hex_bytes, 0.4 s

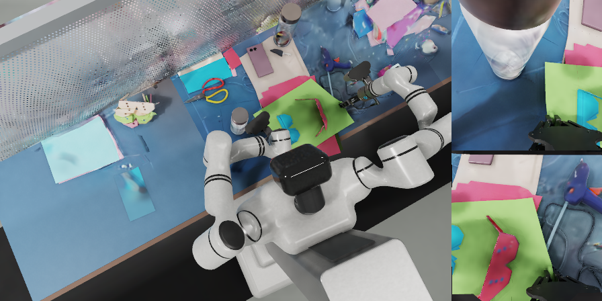R 489 1208 404, -18 98 5, 83 12 55, 9. L 182 1208 265, 5 97 25, 81 -18 56, 9. Camera 1246, 0 99 17, 100 0 0

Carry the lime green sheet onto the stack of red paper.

7EF805871800800800FFF7F37FD865800800800FFF
